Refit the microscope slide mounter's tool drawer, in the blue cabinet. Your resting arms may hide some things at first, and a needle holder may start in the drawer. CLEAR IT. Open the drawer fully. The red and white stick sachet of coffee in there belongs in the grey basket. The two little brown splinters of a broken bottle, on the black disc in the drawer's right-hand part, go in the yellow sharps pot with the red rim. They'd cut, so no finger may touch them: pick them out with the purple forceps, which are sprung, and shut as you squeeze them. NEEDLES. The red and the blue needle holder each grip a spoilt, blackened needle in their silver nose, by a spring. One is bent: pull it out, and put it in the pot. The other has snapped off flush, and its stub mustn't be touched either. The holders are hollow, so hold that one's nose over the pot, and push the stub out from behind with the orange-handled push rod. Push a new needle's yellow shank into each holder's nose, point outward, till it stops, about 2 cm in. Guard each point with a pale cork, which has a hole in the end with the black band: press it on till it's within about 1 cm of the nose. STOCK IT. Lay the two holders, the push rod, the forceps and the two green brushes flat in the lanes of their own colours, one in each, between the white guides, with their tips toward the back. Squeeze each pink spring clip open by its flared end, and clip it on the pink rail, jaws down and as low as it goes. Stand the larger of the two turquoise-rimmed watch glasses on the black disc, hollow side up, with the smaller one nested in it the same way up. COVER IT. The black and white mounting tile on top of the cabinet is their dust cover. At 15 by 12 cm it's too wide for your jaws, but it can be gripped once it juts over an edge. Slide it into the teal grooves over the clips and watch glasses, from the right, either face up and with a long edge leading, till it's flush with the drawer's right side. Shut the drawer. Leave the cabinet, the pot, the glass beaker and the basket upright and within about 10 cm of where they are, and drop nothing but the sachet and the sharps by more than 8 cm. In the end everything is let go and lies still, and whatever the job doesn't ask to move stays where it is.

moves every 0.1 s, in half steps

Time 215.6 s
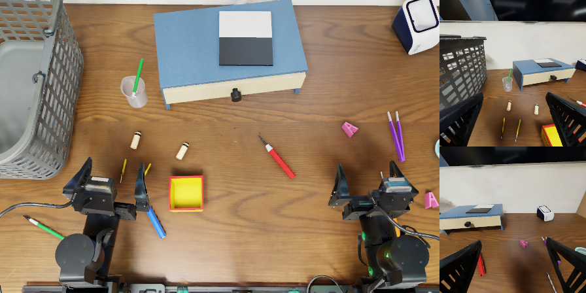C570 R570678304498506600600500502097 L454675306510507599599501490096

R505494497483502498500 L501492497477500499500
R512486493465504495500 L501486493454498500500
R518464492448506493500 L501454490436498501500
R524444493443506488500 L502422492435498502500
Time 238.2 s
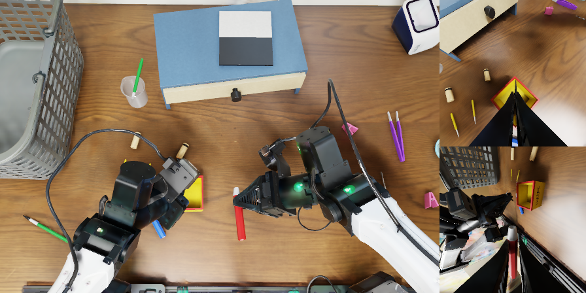C570 R510685289415552496552585499014 L484700300548571551572501431004

L502538499
L502518499
L503502501500498500515
L504498503502498499515
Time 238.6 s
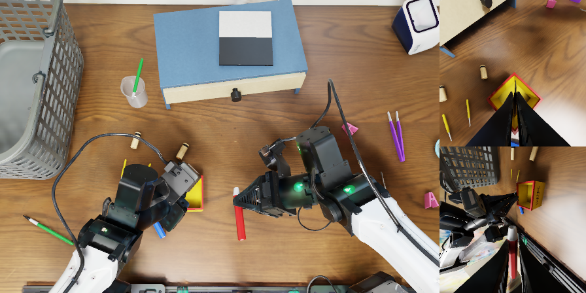C570 R510685288415552495552585499014 L484704300548572550572501430012

L502498503500498500511
L502498503
L502498503
L502498503
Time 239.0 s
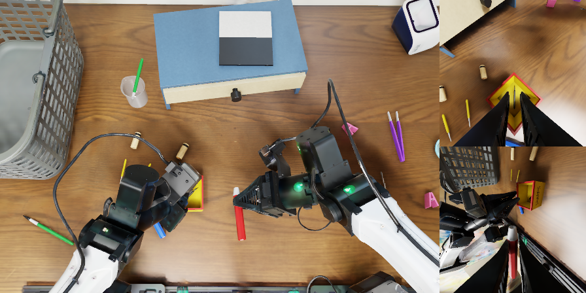C570 R510685288415552495552585499014 L484704300547572550572501430018

L500496504
L502496503
L502496503
L502496503
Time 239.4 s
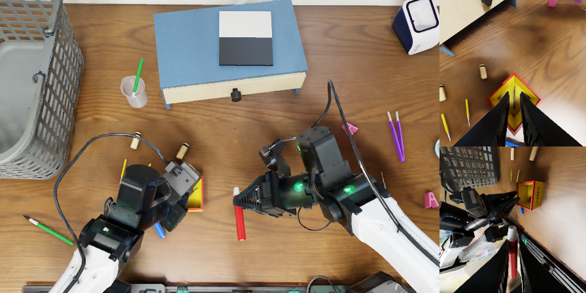C570 R510685288415552495552585499014 L484705300547573550572500431018

L502494503
L502494503
L502494503
L502494503
L502494503
L502494503
L502494503
L501496502
hold
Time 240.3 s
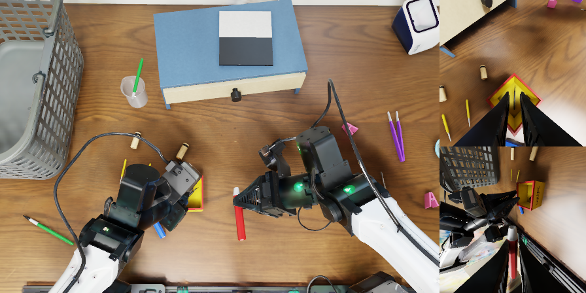C570 R510685288415552495552585499014 L485704300547572550572501431018

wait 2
R507492528512490480490 L499466503
R513484557523482460490 L499436503
R527470581544458443490 L477428520487488510509
R547470584555440435490 L454442537473478522509
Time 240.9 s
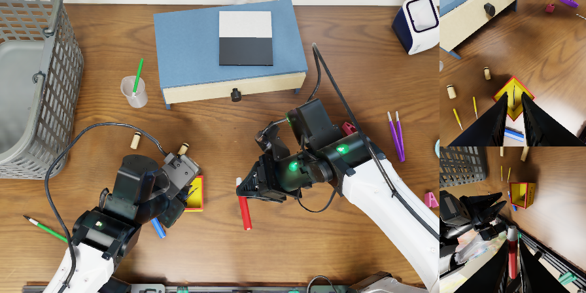C570 R512679294429569485569572504014 L483695301544577546574498433024

R554478568553434443490 L424494549455466534505
R556488551547434453490 L406536553446460542500
R543502531533452470490 L392566540437462547500
R527512524525470484490 L387568531437464547500
